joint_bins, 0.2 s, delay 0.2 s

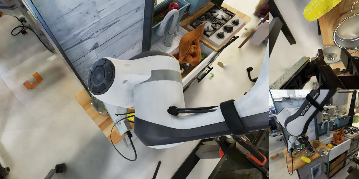R joints 14 70 19 -67 -42 112 150, 619 237 82, -9 -41 -91, 98 -20 0, 38. Camera 508 423 616, 33 -30 -90, -67 -74 0

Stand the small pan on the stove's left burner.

128 127 127 127 129 129 128 106
